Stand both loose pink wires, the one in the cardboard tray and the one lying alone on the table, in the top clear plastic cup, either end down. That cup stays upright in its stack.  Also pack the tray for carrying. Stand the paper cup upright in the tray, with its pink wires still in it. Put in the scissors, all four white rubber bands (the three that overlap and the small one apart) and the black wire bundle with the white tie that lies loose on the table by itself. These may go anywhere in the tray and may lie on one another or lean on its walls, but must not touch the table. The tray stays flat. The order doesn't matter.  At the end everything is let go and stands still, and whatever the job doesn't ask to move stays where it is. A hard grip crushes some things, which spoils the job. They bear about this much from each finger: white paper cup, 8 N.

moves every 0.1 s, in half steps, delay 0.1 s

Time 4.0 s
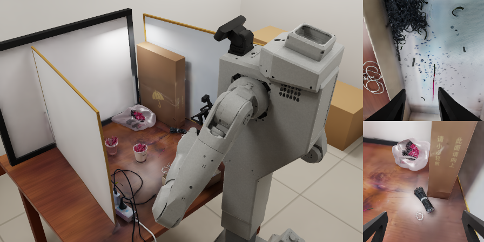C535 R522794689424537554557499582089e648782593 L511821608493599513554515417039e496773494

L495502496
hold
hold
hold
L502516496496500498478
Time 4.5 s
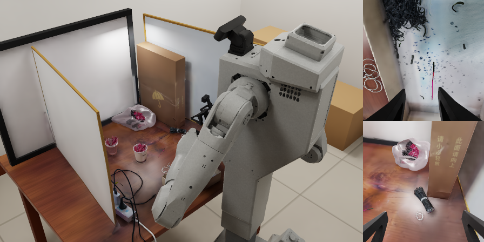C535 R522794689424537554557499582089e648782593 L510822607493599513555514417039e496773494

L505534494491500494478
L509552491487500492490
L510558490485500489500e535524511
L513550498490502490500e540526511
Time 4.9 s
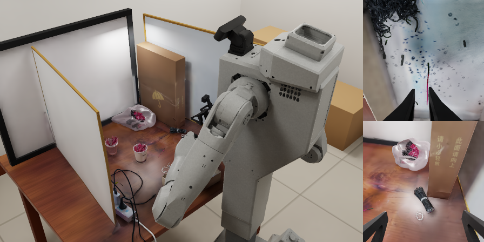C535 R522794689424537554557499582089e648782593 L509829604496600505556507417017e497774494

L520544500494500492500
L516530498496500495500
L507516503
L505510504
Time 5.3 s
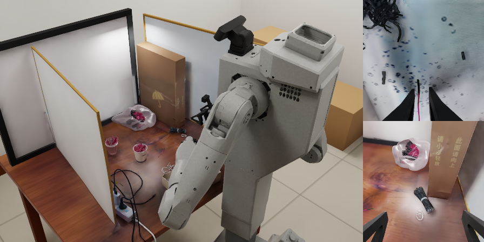C535 R522794689424537554557499582089e648782593 L511836603500600500556500417017e502777495

L502510506
L504510505e518510502
L502508506e518510502
L505510504
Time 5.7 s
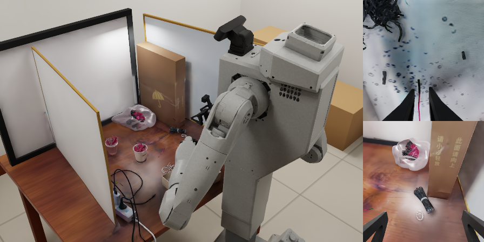C535 R522794689424537554557499582089e648782593 L511836603501600500556500417017e503777495

L502510503
L502510503
L502508503
L502508503
L502510503
L502510503
L502508503
L502508503
L504510505
L502508503
L502506503
L504504505
L504504505500502500495
L502504503500502500495
L504504502500502500495
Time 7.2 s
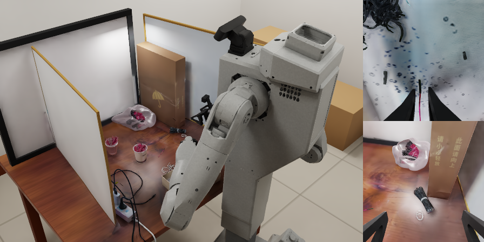C535 R522794689424537554557499582089e648782593 L511836604500600501556500417014e504778495

L506504501500500500495
L506504501500500500495
L504504499499500498495
L505504496
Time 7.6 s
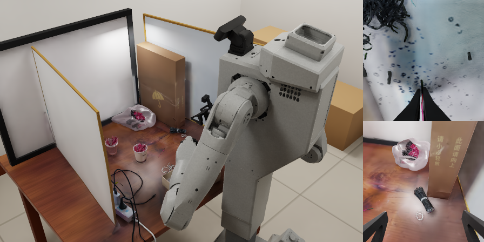C535 R522794689424537554557499582089e648782593 L510836605499600502556502417001e504778496

L505504496
L505504496
L505502496
L505498496
L505492496
L503474498
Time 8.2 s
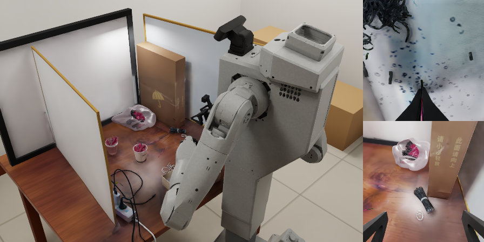C535 R522794689424537554557499582089e648782593 L510836604499600501556501417001e504778496

L500458500
L491446509e493498500
L487444512506500505500e493498500
L484464512506500505500
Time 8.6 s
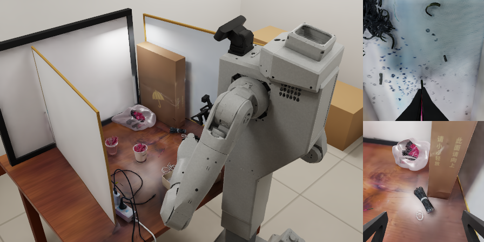C535 R522794689424537554557499582089e648782593 L514831603503600498555497417001e504778496

L490482507
L489490505
L487492507
L487492507
L489492505
L491492504
L492494503
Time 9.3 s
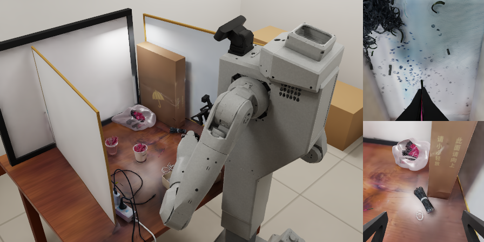C535 R522794689424537554557499582089e648782593 L513828603502600500555499417001e503778496

L495496504
hold
hold
hold
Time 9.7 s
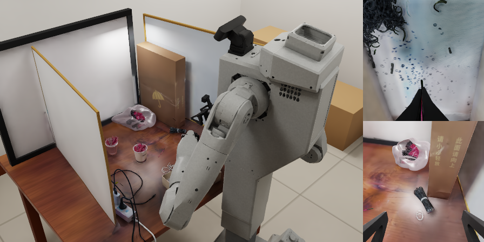C535 R522794689424537554557499582089e648782593 L513828604502600500555499416001e503777496

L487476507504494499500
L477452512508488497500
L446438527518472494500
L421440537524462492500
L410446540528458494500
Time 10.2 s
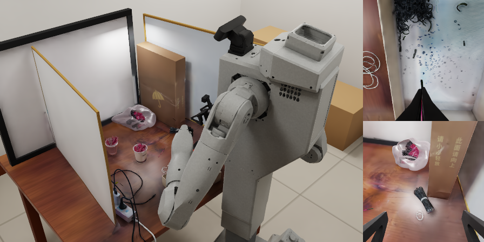C535 R522794689424537554557499582089e648782593 L504817609503599511566506425001e502777496

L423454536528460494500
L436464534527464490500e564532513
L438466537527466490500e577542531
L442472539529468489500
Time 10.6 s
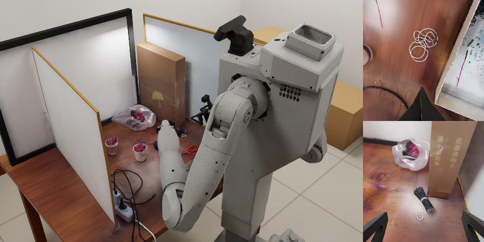C535 R522794689424537554557499582089e648782593 L482806615498595531585518451000e507779496

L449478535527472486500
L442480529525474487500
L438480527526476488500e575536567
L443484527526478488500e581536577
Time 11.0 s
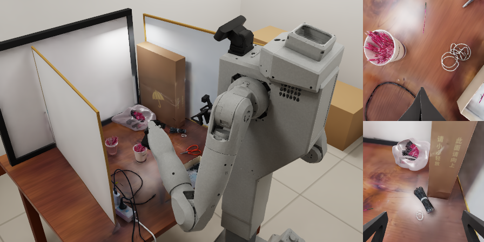C535 R522794689424537554557499582089e648782593 L467800621496588548594520473000e518785504

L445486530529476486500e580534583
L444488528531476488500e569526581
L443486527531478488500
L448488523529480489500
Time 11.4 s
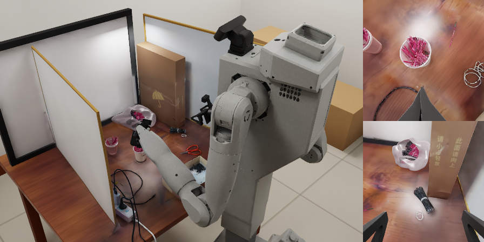C535 R522794689424537554557499582089e648782593 L454796624491577563598518492000e529790517

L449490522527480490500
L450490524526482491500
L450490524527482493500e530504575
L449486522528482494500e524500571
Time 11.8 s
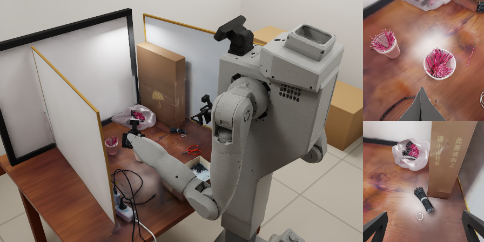C535 R522794689424537554557499582089e648782593 L440794627484564575599512510000e536792530

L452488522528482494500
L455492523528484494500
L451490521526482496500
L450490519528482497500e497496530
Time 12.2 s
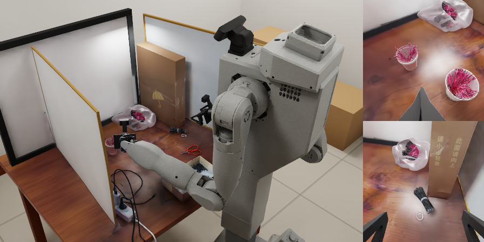C535 R522794689424537554557499582089e648782593 L430791629476551583597507524000e538792540

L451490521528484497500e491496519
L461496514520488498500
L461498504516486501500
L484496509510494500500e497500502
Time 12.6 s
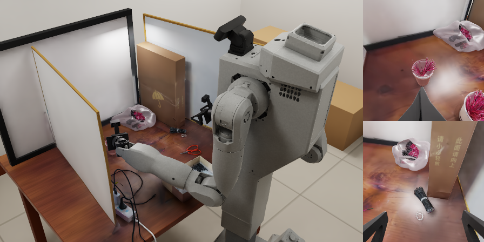C535 R522794689424537554557499582089e648782593 L419790630466537586593502536000e537791545

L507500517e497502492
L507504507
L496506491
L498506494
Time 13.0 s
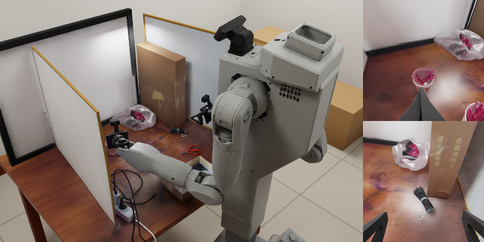C535 R522794689424537554557499582089e648782593 L419788633465533588593500537000e537791546

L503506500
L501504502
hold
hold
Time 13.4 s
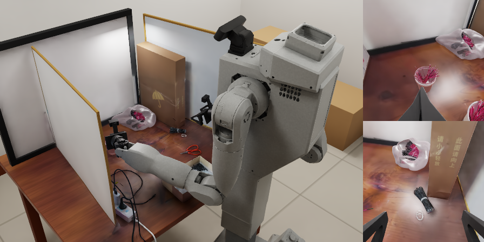C535 R522794689424537554557499582089e648782593 L418788632465533588593500537000e537791545

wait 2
L529504496492510496500
L556508492484520495500
L585510481474532494500
L597522467465538493500e463502384
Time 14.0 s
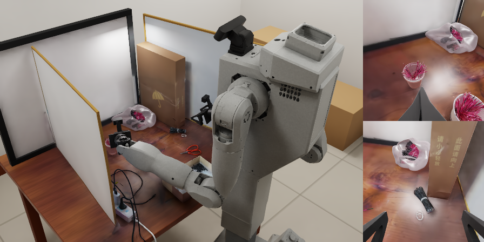C535 R522794689424537554557499582089e648782593 L430789634479543588597499524000e535791538

L600528460462540498540e453496374
L606530458458544500540e446488378
L617534457455550503533e444482385
L620536458456550504513e441476395
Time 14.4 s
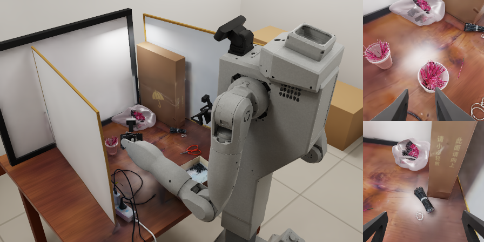C535 R522794689424537554557499582089e648782593 L447794629499560580600500501037e529791522

L613544455456548507500e441472405
L612546454455548510500e441470415
L605548454459548515500
L594544459465544516500
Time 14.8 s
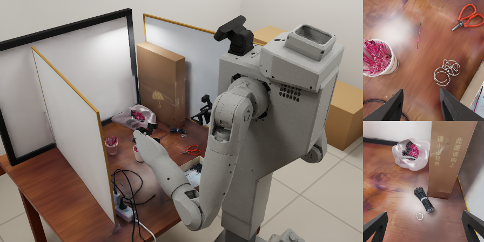C535 R522794689424537554557499582089e648782593 L471804622520581556595499468044e520786506

L582544460467542519500
L579544463469542522500
L579548463472542523500
L581552461473540524500
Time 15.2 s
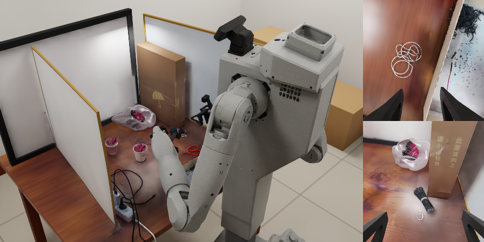C535 R522794689424537554557499582089e648782593 L492815614521594527580499441044e511781497

L567544469478534521500
L552534477485528516500e469486498
L516514491494514512500e474488499
L489498498499504506500
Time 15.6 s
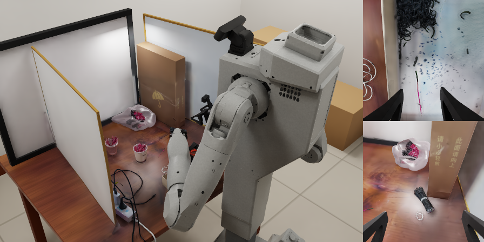C535 R522794689424537554557499582089e648782593 L508824608514599509564498424044e506779496

L483494500
L494498499
hold
hold
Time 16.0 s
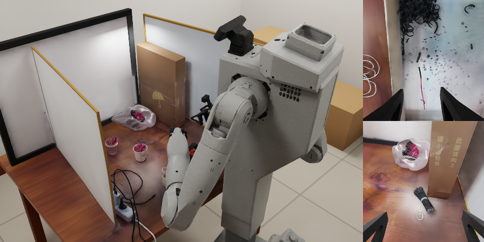C535 R522794689424537554557499582089e648782593 L505824609512599510564500423044e504778496

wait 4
L491514494496496505473
L483528487493492507473
L477542482490490510486
L474550477488488514500
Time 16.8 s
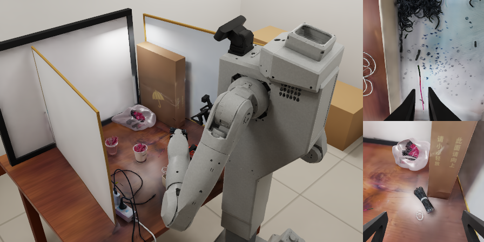C535 R522794689424537554557499582089e648782593 L504827607508599507566500425016e504778495

L479546481488490511500
L486538488492492506500
L492526496e524512502
L497516500e528512502
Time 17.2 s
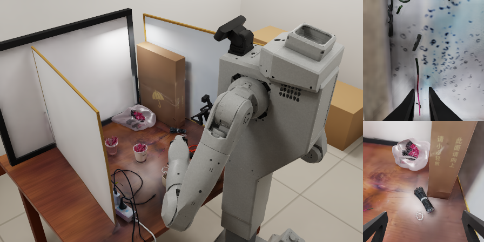C535 R522794689424537554557499582089e648782593 L499835603501600500571500430017e505778495

L507510503
L517512503
L511508502
L505504504
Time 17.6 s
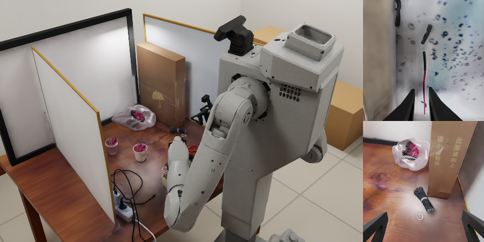C535 R522794689424537554557499582089e648782593 L497836603499600500572501430017e507779495

L505504504
L505504504
L504504502
L505504504
L505504504
L504504502
L504502499
L504502499
L504504499
L503502500
L503502500
hold
L503502500
L504502499
hold
L503504500
L503508500
L503508500
L504506499
L503506498
L503506498
L503506498
L503506498
L503506498
L503506498
L503506498
L503506498
L503506498
L503506498
L503506498
L503506498
L503504498
L503504498500500500495
L503504498500500500495
L502504499500500500495
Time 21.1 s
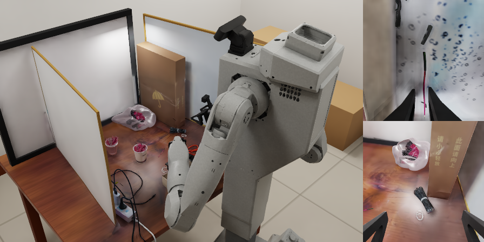C535 R522794689424537554557499582089e648782593 L498836604500600501572501430015e508779496

L502504499500500500495
L502504499500500500495
L500504497500500500495
L504502495499500498495e510504500
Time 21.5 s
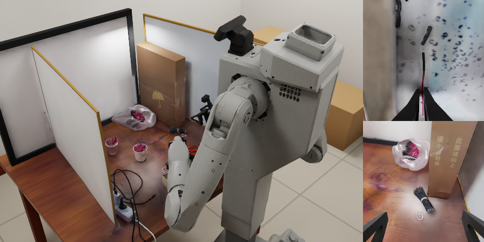C535 R522794689424537554557499582089e648782593 L497836604499600502572502430002e508780496

L503500493
L505502494
L505502494
L505502494
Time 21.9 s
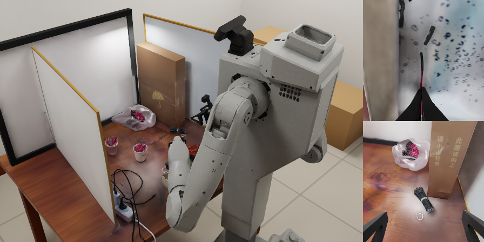C535 R522794689424537554557499582089e648782593 L497836604499600502572502430001e509780496

L503496493497500500509
L503490493
L504472485
L500454480
L496448474
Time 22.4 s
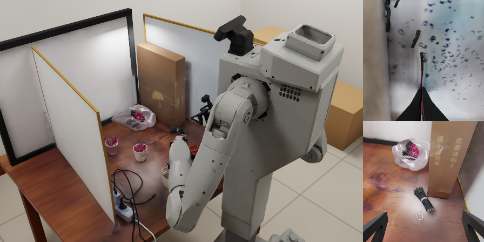C535 R522794689424537554557499582089e648782593 L501833602502600500571498430001e509779494

L492452471e499486468
L490470483e506494481
L495488496
L497496502
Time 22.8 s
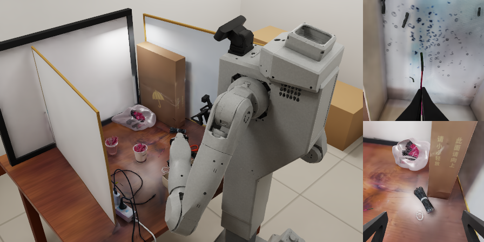C535 R522794689424537554557499582089e648782593 L500827598501600500572499430001e508778490

L492494506
L492492506
L494494505
L494498502
L497498502
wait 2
L494474505503496498500
L489450508506492498500
L463444524516478495500
